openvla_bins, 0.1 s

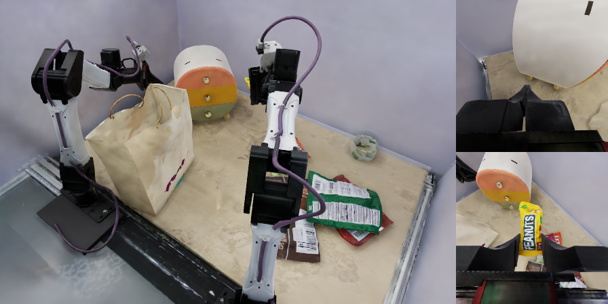R 96 -174 899, -23 -34 91, 97 -18 18, 46. L -265 -274 1175, 84 -21 50, 52 60 -61, 0. Camera 819, 0 -68 -73

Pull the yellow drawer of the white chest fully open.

128 128 128 128 128 128 103 133 126 131 128 128 128 0
